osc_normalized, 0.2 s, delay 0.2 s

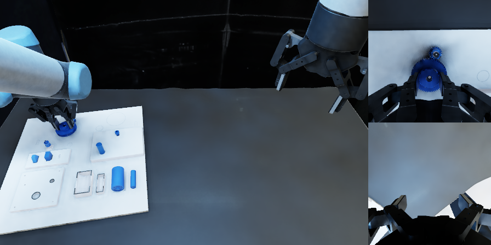R 337 -255 314, 0 1 -100, -67 -74 -1, 85. L 557 327 41, 0 0 -100, 10 -100 0, 31. Camera 22 -30 597, 68 -2 -73, -5 -100 -1

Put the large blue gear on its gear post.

[0.000, 0.000, 0.000, 0.000, 0.000, 0.000, -1.00, 0.001, -0.003, -0.003, 0.000, 0.000, 0.000, -0.04]
